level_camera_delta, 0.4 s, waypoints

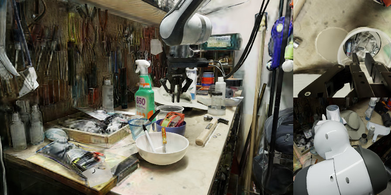R 116 163 812, -1 100 10, -99 0 -14, 18. Camera 266, 0 19 98, 100 2 0

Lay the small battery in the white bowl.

R493507507500499500499
